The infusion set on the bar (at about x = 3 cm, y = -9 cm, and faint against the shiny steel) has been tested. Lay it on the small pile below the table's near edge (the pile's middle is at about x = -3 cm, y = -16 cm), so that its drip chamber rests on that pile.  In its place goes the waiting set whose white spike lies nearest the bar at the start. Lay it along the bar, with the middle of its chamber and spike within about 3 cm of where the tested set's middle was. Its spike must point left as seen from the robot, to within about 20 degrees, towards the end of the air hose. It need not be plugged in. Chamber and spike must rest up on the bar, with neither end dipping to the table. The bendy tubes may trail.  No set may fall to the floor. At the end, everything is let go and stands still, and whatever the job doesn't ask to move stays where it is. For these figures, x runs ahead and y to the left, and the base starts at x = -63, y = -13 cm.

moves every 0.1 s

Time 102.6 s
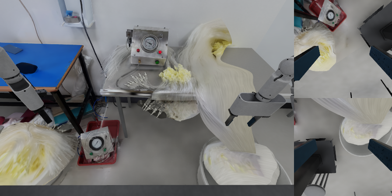C547 R605641339501600503600499496094e633602293 L389620337498600497577499436094e356583302 E500547

R494498501500493500460 B500500499
R488493503500487500460
R481489505500478500462
R474487506500471500475e501476514
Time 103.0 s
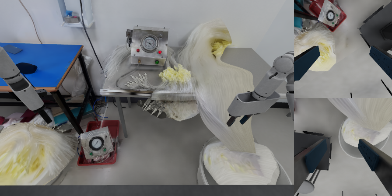C547 R599639339501600502598498522054e631599296 L389620337498600497577499436094e356583302 E500547

R472485507500470500488e501472516
R473486506500470500495
R474485507500471500500
R473485507500470500500
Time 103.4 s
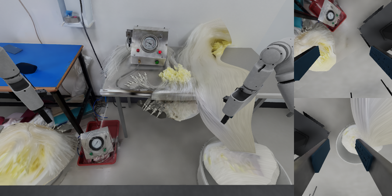C547 R589634342502600501578498563046e628590303 L389620337498600497577499436094e356583302 E500547

R471488507500463500500e491476514
R470490506500457500500e491473514
R469498506500467500500
R465504508500478501500
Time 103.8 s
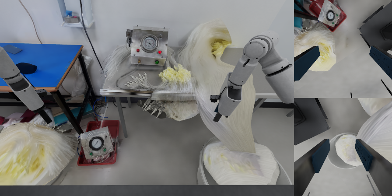C547 R576632345501600500536499593046e623582308 L389620337498600497577499436094e356583302 E500547

R473507505500485500500
R483506503500490500500
R492503502500495501500
R496499501
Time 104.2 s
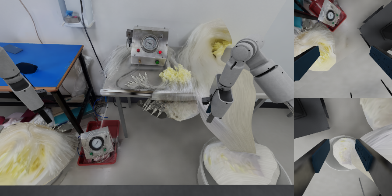C547 R570635346501600500524500597046e617582310 L389620337498600497577499436094e356583302 E500547

R498498501
R499498501
R499498501
R498498501
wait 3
B504502505
B508505510
B512508514
B515510516
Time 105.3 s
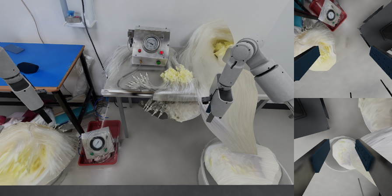C547 R569634347501600500524500597046e617582311 L388620337498600497577499436094e356583302 E500547

B516511518
B517510518
B516510518
B516510518
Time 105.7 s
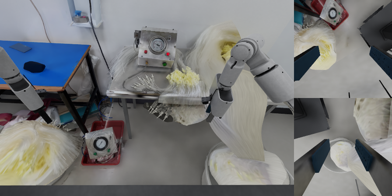C547 R574636345501600500524500597046e621584309 L393621337498600497577499436094e360585302 E500547

B516511518
B516511518
B516511518
B516510518
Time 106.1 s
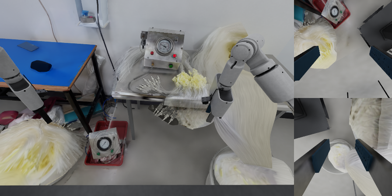C547 R571632352501600500523500597046e619580316 L390618342498600497577499437094e357581307 E500547

B516510518
B516510518
B517510518
B517511518
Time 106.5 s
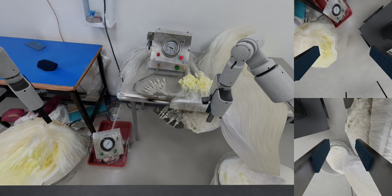C547 R573635348501600500524500597046e620583312 L392621338498600497577499436094e359584303 E500547

B517511518
B516511518
B516511518
B516510518
